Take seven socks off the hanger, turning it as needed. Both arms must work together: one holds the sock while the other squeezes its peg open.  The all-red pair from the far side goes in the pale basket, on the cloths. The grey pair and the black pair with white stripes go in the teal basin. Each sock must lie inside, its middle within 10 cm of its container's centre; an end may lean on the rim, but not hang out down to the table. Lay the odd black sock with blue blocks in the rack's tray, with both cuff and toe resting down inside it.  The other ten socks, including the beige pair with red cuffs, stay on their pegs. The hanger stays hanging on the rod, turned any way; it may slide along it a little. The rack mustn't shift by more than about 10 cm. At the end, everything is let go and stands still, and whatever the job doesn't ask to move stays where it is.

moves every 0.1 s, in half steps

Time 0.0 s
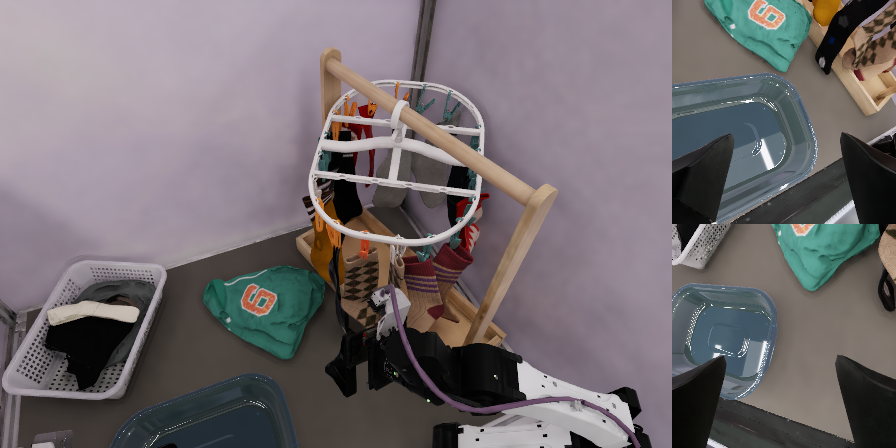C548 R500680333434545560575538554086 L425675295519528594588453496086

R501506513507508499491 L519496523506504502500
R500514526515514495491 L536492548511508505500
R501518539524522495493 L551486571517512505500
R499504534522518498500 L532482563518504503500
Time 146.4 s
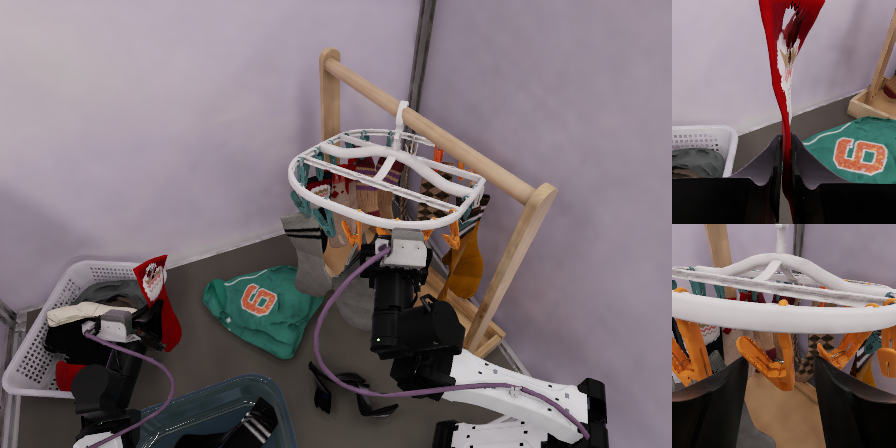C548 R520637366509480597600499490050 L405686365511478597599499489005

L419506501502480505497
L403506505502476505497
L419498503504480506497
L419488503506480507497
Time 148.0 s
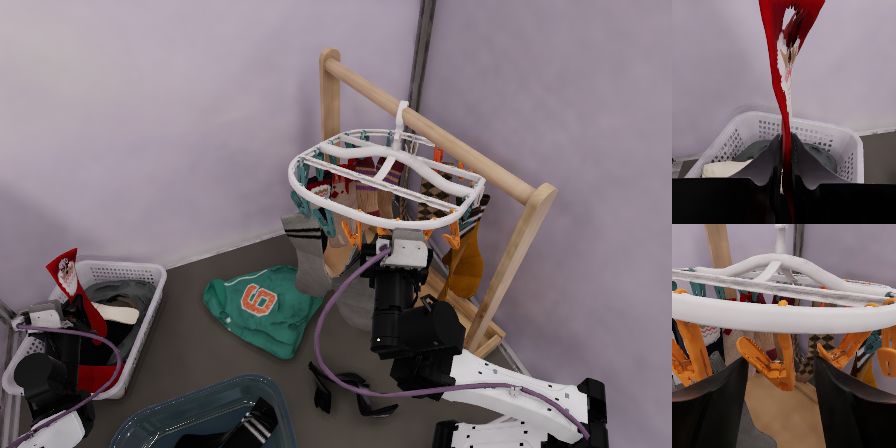C548 R520637366510479597600499490050 L360689370477479595597503524005

L408496496502474505497
L397492498504472506497
L409496494502474505497
L419502492500476504497
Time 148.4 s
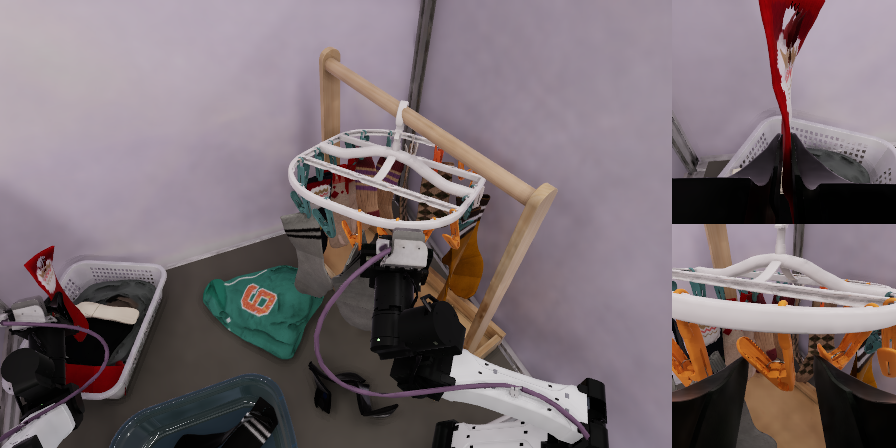C548 R520637366510479597600499490050 L349689372469477592594504533005

L431500493500480504497
L433498494500482504497
L437502491498482504497
L442504489497482501497
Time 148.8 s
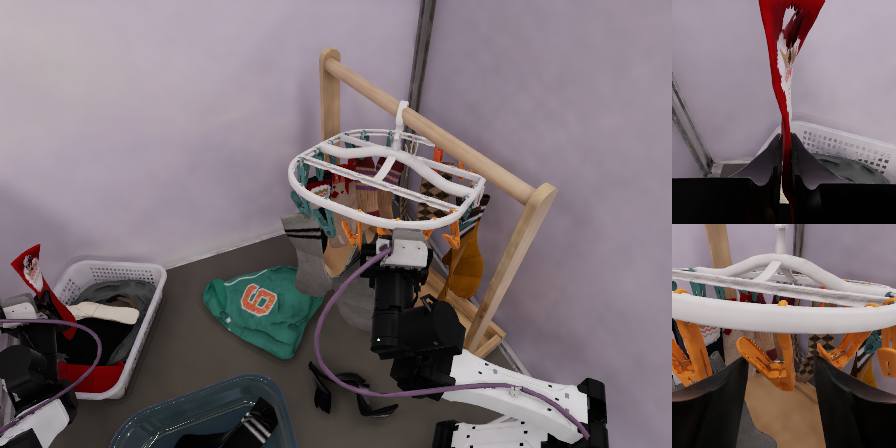C548 R520637366510479597600499490050 L342688372464476590592505538004

L450506490497484501497
L456506492497486501497
L456508490497488501497
L454510490497488501497
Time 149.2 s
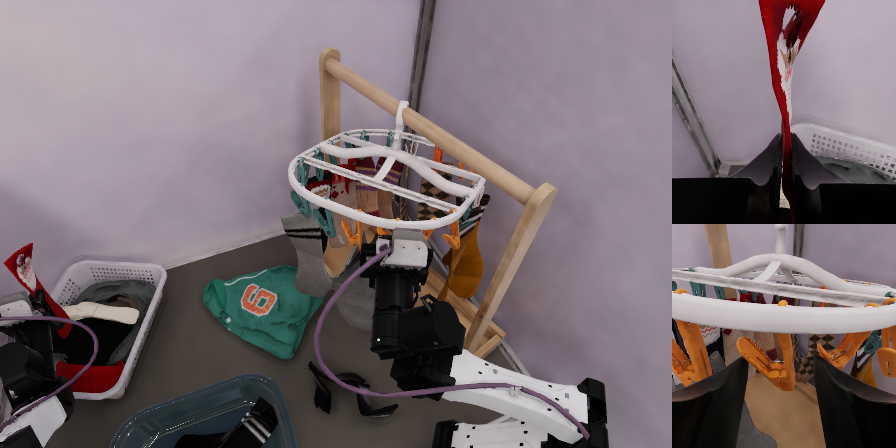C548 R520637366510479597600499490050 L339688373461475589591505541004

L455508488497486501497
L462506488497488501497
L468506489497490501497
L472504488497492501497
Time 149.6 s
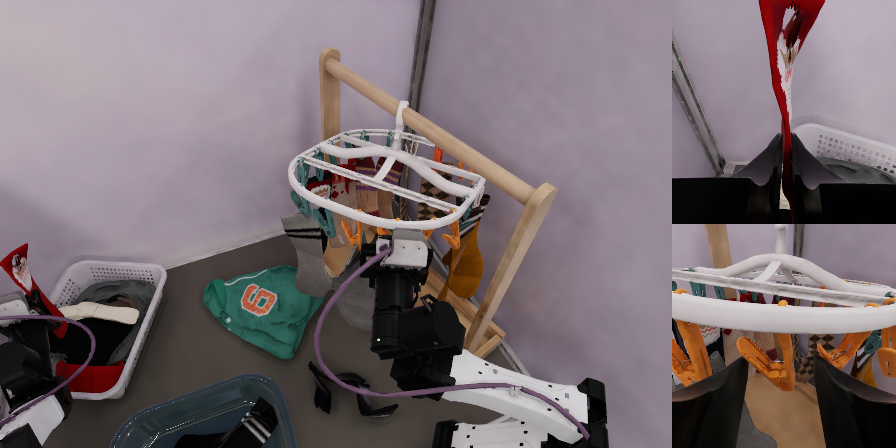C548 R520637366510479597600499490050 L337688373460475588590505543004

L475506487497492501497
L475506487497492501497
L475506487497492501497
L479506489497492501497
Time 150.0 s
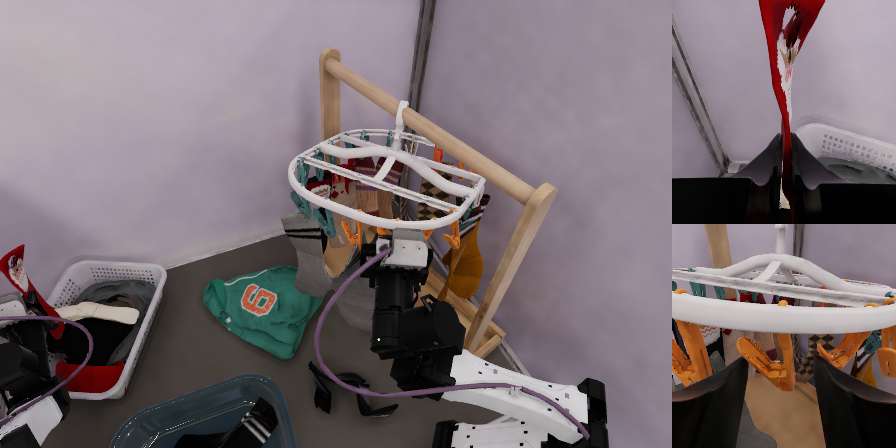C548 R520637366510479597600499490050 L335689372458476588589506544004

L485506494
L494502498
hold
hold
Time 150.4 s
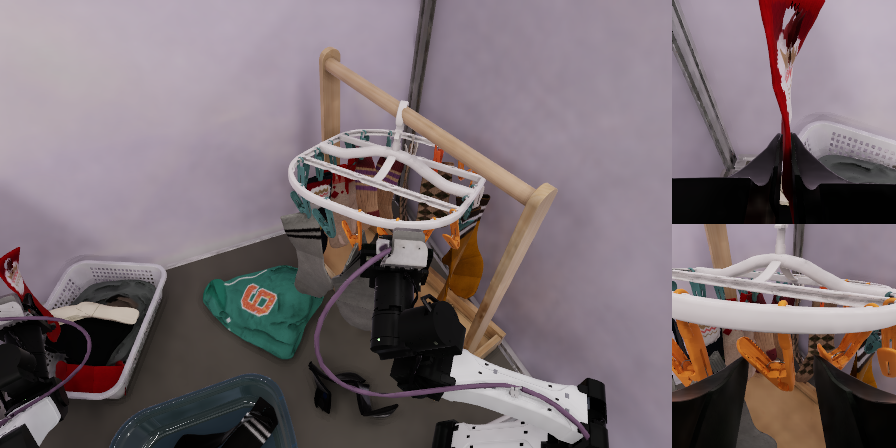C548 R520637366510479597600499490050 L333689371456477587588507546004

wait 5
L506526516489502506497
L511552531479504515497
L509556530477504514497
L519568536469508517497
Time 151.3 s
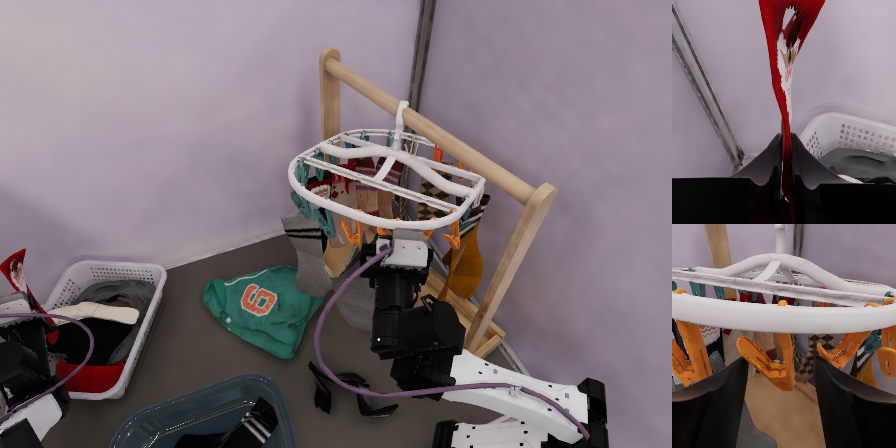C548 R520637366510480597599499490050 L332695373456481588587514547004

L531568539463510521497
L541556541458514528497
L547554539453514530497
L547556533450514531497
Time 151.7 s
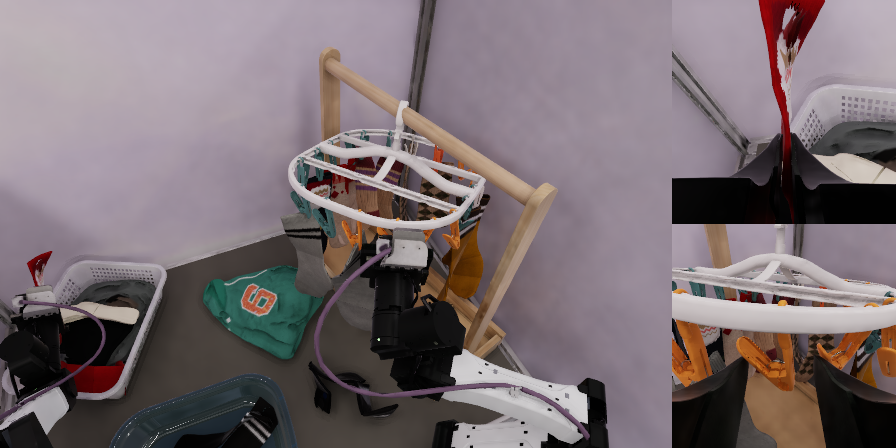C548 R520637366510480597599499490050 L335702378460493591586532540004

L544556529450514531497
L545556527448514530497
L543556527448514530497
L544558525449514529497
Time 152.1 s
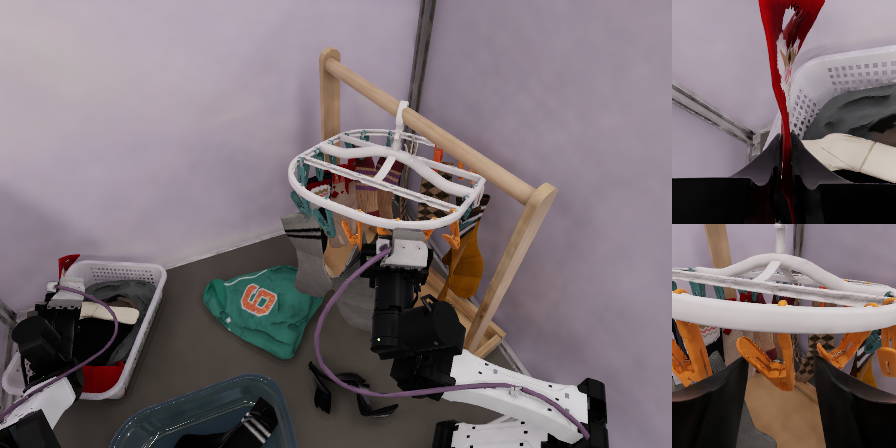C548 R520637366510480597599499490050 L340708382465509593581552526004

L544562525449514529497
L541568521447510528497
L537570520446510530497
L536564517449508529497
